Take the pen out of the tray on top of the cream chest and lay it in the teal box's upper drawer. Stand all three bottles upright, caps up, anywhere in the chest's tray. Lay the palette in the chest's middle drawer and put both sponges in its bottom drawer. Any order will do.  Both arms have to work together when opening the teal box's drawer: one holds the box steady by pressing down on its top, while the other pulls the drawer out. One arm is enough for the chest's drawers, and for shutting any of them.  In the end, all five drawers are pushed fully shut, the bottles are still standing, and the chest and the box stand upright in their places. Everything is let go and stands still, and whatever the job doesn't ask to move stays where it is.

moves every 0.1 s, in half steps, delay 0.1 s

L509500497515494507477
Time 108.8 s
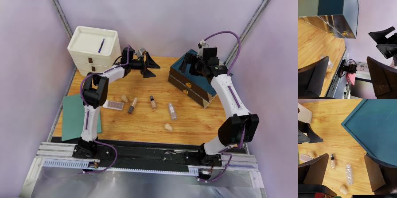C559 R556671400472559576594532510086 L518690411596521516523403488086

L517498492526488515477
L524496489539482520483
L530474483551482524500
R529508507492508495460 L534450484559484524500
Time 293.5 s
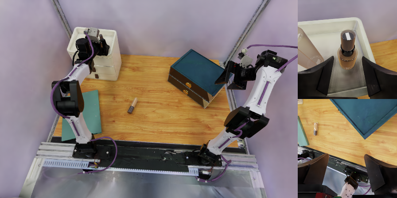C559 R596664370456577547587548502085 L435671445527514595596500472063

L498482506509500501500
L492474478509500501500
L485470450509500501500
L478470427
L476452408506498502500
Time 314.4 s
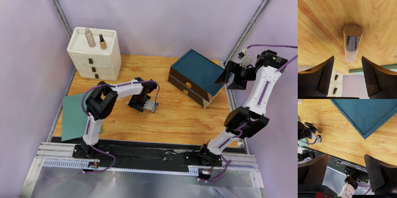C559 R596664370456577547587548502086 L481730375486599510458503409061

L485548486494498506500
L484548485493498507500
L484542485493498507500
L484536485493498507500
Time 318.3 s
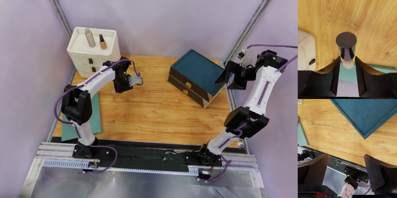C559 R596664370456577547587548502086 L462706386516596522523518404031

L454356556532456458490
L452352557534456458490
L450344558537456457490
L449340560540458457490
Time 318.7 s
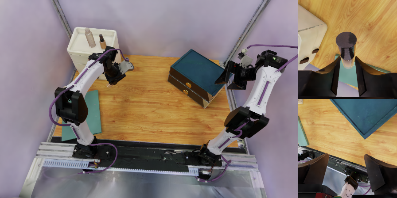C559 R596664370456577547587548502086 L454694394524591533547519414031

L470366543533470467490
L467362543535472468490
L464354546539472466490
L450332558544468462490
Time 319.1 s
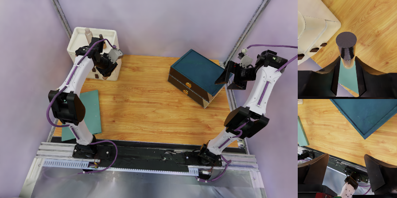C559 R596664370456577547587548502086 L446683401528585545565519426031

L457356548539474468490
L455356552539474468490
L455358555541476467490
L444338569545474463490
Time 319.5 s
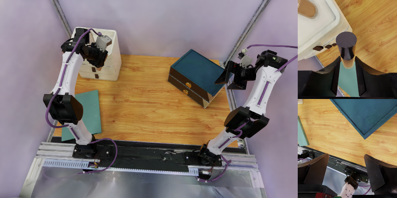C559 R596664370456577547587548502086 L438669408530575560578517439031

L454362556540480471490
L449358557542480472490
L454356556543484470490
L445336567554484468490
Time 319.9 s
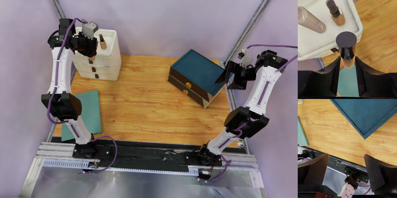C559 R596664370456577547587548502086 L429655416530563572587513452031

L455360547547488475490
L451356542552490479490
L458346547561494482490
L471358541558498487490
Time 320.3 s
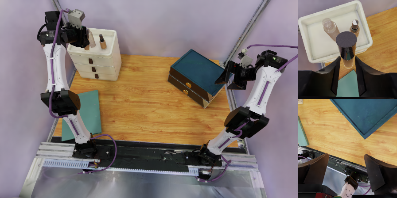C559 R596664370456577547587548502086 L420645424530550581592507462031

L462346544566498490490
L443340544569498492490
L456358536563500495490
L438352536565498495490
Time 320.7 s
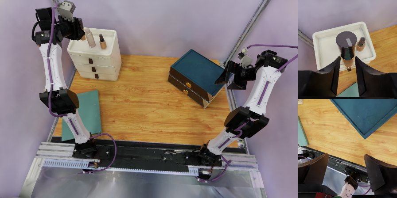C559 R596664370456577547587548502086 L414635431530532590594506466031

L441388514545494493490
L437420498528494490490
L440446483515492491490
L449466472513492494490
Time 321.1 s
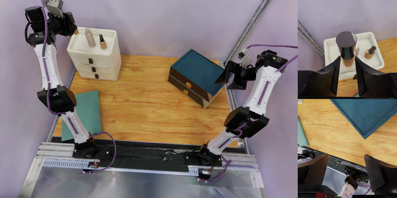C559 R596664370456577547587548502086 L404632435528523593596503471031

L463484465513492499490
L471504460512492500490
L477488476520496506490
L479454499535498513490
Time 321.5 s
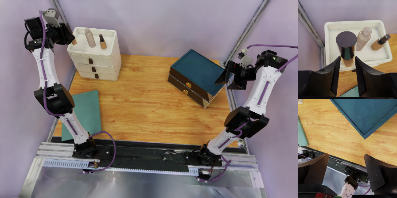C559 R596664370456577547587548502086 L397649432525533591597491476031

L483436520542500515490
L491424518541502517490
L497418527538504515490
L500414533536504514490
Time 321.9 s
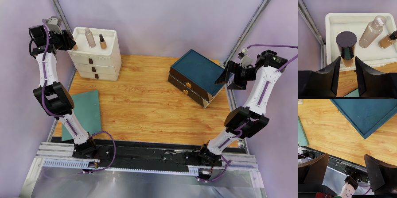C559 R596664370456577547587548502086 L394657434524531592597492477031

L503424540533506512490
L500432540530506510490
L504430538527506510490
L507420530528506511490
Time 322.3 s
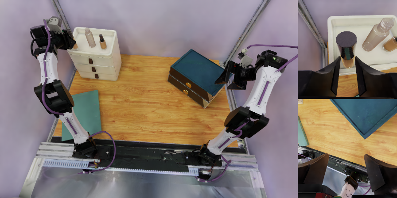C559 R596664370456577547587548502086 L393660439524529592597493477031

L510408525531506511490
L508408522531506511490
L506410523531504511490
L505414525530504512490
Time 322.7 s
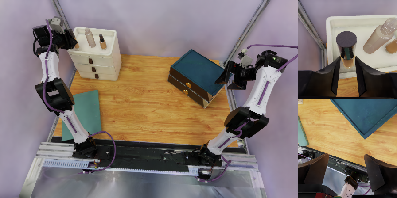C559 R596664370456577547587548502086 L394661441525529592597493475031

L506414520528504511490
L505410515528504511490
L502404511528502511490
L502406508528502511490
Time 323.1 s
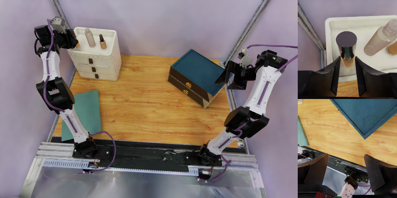C559 R596664370456577547587548502086 L394662443526529592596494475031

L502406508528502511490
L502410508527502510490
L503416507527502510490
L502434504522502507490
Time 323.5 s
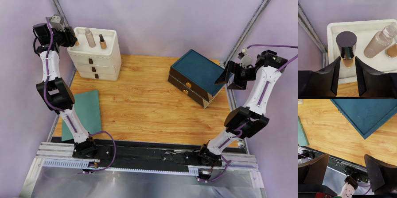C559 R596664370456577547587548502086 L394657444526525593597497474031

L504460500512502503490
L505476496506502502490
L504482493
L503486492
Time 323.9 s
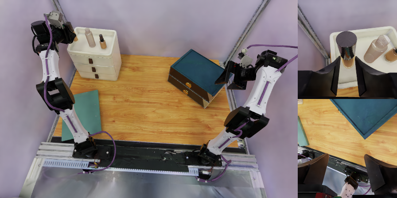C559 R596664370456577547587548502086 L394652446526519595596501473031

L502488494
L502490494
L502490494
L502490494
L502492494
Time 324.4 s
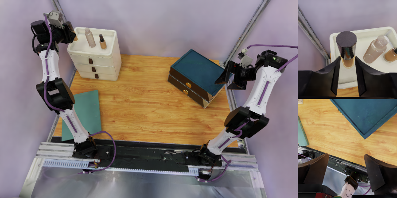C559 R596664370456577547587548502086 L394651445527518595596501473031

hold
L498506499
L497510501
L499512502
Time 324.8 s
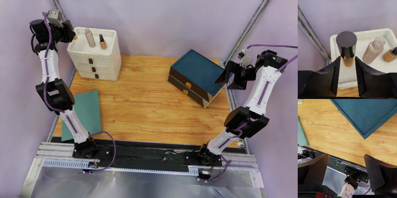C559 R596664370456577547587548502086 L394649445527517595596502473031

L499512502
L499536502
L501554503
L501560503
L501556506
L501536506
L503526507506500502490
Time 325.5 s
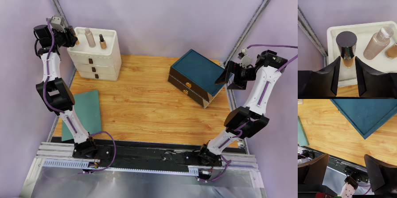C559 R596664370456577547587548502086 L395658444527521594596500473031

L502522504
L502516504
L502514501
L502512501
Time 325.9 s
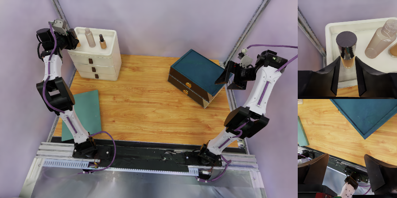C559 R596664370456577547587548502086 L395662445527520594596500472031

L502518501
L502522501
L502520501
L503520499
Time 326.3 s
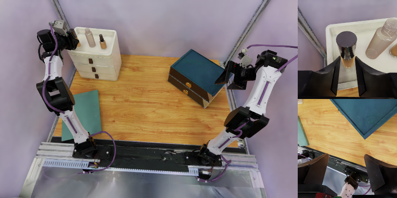C559 R596664370456577547587548502086 L395662445527517595596502472031

L503520499
L503520499
L503520499
L503520499
L503520499
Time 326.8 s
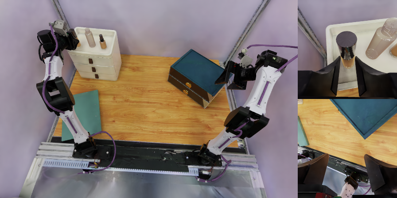C559 R596664370456577547587548502086 L395662445527517595596502472031

L503520499
L501520498
L500520500494500498490
L500520500494500498490
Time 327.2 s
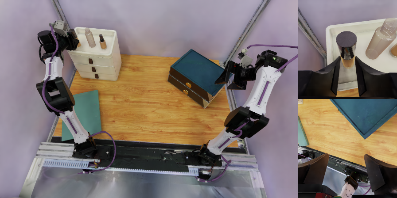C559 R596664370456577547587548502086 L395662445527516595596503472031

L500518500494500498490
L500518500494500498490
L500518500494500498490
L500518500494500498490
L500518500494500498490
L500518500494500498490
L500518500494500498490
L500516500494500498490
L500516500494500498490
L500516500494500498490
L500516500
L500514500
L500512500
L500512500
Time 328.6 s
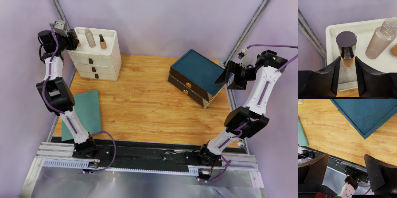C559 R596664370456577547587548502086 L395662445527516595596503472031

L500512500
L500512500
L500512500
L499512502
L500512500
L500510500
L500510500
L500510500
L500510500
L500510500497500498527
L500510500497500498527
L499510502498500499526
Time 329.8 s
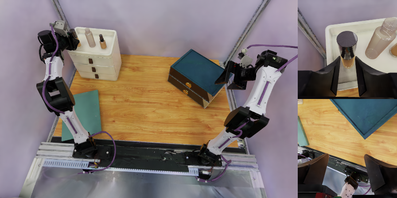C559 R596664370456577547587548502086 L396665445527519594596501472043

L492474505511498505500
L491438506522498510500
L488438507522496510500
L488440507522496510500
L484432478521498509500
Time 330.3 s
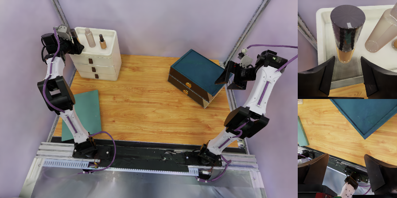C559 R596664370456577547587548502086 L396672444529526592596495472057

L479428448519498507500
L480424428517500506500
L474416414516496508500
L478418412515492510500
